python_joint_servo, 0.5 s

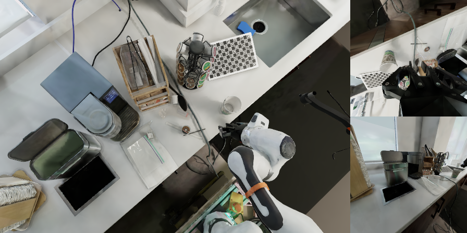R joints -5 -29 -46 -150 8 146 -32, 355 -319 201, 49 5 -87, 34 91 25, 38. Camera 395 -52 1188, 14 -13 -98, -66 -75 1
arm.servo_j([-0.081, -0.512, -0.799, -2.620, 0.136, 2.551, -0.560])
arm.gripper.move(0.038)

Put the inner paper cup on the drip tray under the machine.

arm.servo_j([0.162, -0.348, -1.097, -2.448, 0.343, 2.585, -0.770])
arm.gripper.move(0.032)
